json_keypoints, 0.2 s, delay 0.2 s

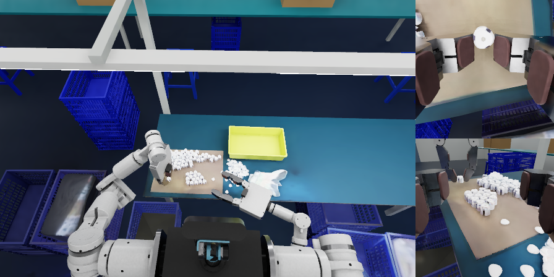R 426 -21 112, 46 88 -10, 89 -46 -3, 101. L 475 283 30, -1 1 -100, -96 29 1, 26. Camera -89 2 1332, 55 3 -83, 4 -100 -1
{"right": {"points": [371.8, -127.0, 124.0, 372.7, 6.9, 113.1, 480.1, -48.7, 110.0]}, "left": {"points": [475.9, 282.0, 149.9, 452.9, 289.7, 30.2, 496.7, 276.3, 29.7]}}

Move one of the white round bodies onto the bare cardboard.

{"right": {"points": [369.1, -128.0, 121.1, 369.7, 5.9, 110.1, 477.2, -49.5, 106.3]}, "left": {"points": [472.7, 310.8, 135.2, 450.5, 321.9, 15.3, 494.4, 302.9, 15.0]}}
